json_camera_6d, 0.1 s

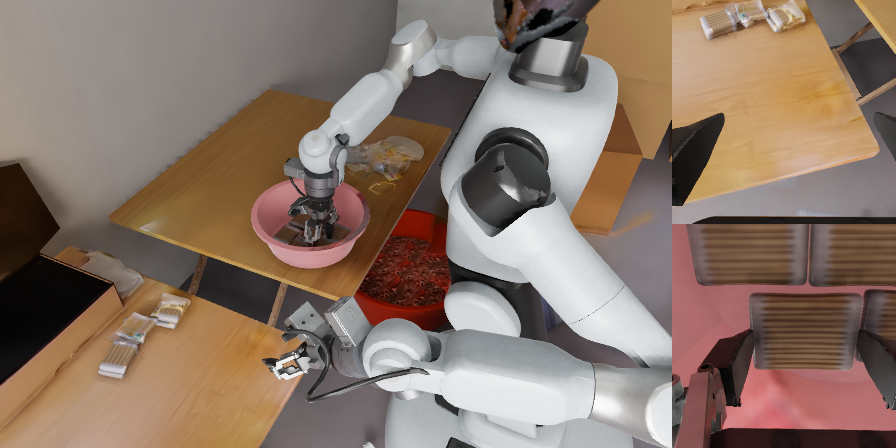R -37 59 1387, 1 76 65, 52 -56 64, 67. L -97 216 962, -63 11 77, 63 -50 59, 98. Camera 970, 0 -76 -65
{"right": {"position": [-0.037, 0.059, 1.387], "rotation": [-0.852, -0.336, 0.400, 0.523, -0.558, 0.645], "gripper": 0.067}, "left": {"position": [-0.097, 0.216, 0.962], "rotation": [-0.452, -0.857, -0.248, 0.632, -0.504, 0.589], "gripper": 0.098}}

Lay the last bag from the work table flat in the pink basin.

{"right": {"position": [-0.039, 0.065, 1.393], "rotation": [-0.849, -0.338, 0.405, 0.528, -0.552, 0.646], "gripper": 0.058}, "left": {"position": [-0.105, 0.202, 0.976], "rotation": [-0.484, -0.842, -0.239, 0.627, -0.524, 0.577], "gripper": 0.058}}
